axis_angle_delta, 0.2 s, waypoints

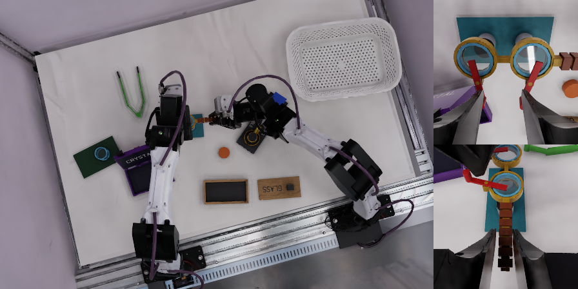R 400 73 100, 16 94 -31, 98 -18 -2, 15. L 391 183 109, 32 -6 -95, -17 -98 0, 43. Camera 219 108 1322, 8 -2 -100, -26 -97 0

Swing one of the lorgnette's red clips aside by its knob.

right gripper: 0.0
left position: -0.1 -0.1 0.7; rotation: -0.85 0.53 -0.06 0.1; gripper: 4.8
